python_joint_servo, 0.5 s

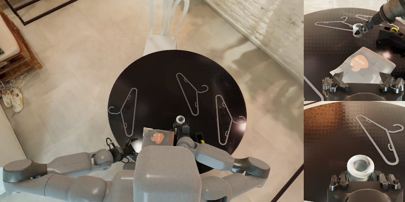R joints -31 34 -40 122 86 -9 65, 467 -174 97, 72 1 -70, 1 -100 0, 57. L joints -11 -9 89 -141 -57 16 -17, 280 74 180, 46 -62 -64, -81 -59 0, 89. Camera -2 -12 1389, 43 2 -90, 3 -100 -1
right.servo_j([-0.546, 0.586, -0.704, 2.132, 1.502, -0.158, 1.134])
right.gripper.move(0.057)
left.servo_j([-0.187, -0.157, 1.553, -2.461, -0.994, 0.274, -0.290])
left.gripper.move(0.089)

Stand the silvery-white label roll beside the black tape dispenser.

right.servo_j([-0.673, 0.491, -0.733, 2.261, 1.419, -0.062, 1.177])
right.gripper.move(0.045)
